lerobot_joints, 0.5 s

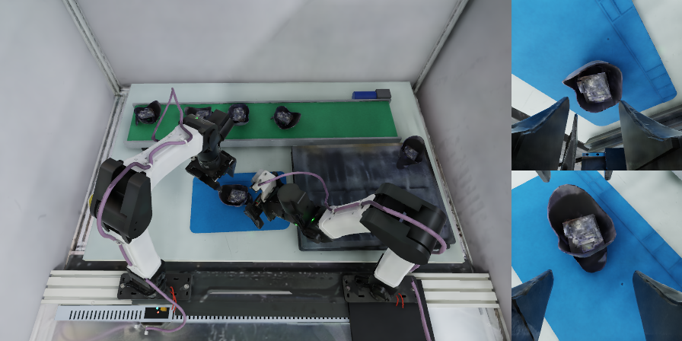R joints 55 96 31 42 1 -2, 241 33 60, 54 74 -40, 82 -57 5, 84. L joints -28 102 79 -63 -4 -84, 286 127 101, 10 2 -99, 83 -55 7, 52. Camera -173 9 950, 50 2 -86, 1 -100 -2
{"right_j1.pos": 55.3, "right_j2.pos": 96.4, "right_j3.pos": 30.8, "right_j4.pos": 41.6, "right_j5.pos": 1.5, "right_j6.pos": -2.3, "right_grip.pos": 99, "left_j1.pos": -28.1, "left_j2.pos": 101.9, "left_j3.pos": 78.6, "left_j4.pos": -63.1, "left_j5.pos": -4.4, "left_j6.pos": -84.2, "left_grip.pos": 61}

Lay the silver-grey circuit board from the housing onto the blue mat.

{"right_j1.pos": 51.7, "right_j2.pos": 98.6, "right_j3.pos": 31.0, "right_j4.pos": 51.2, "right_j5.pos": -10.6, "right_j6.pos": -4.1, "right_grip.pos": 100, "left_j1.pos": -30.4, "left_j2.pos": 104.1, "left_j3.pos": 77.5, "left_j4.pos": -63.2, "left_j5.pos": -2.0, "left_j6.pos": -91.4, "left_grip.pos": 60}
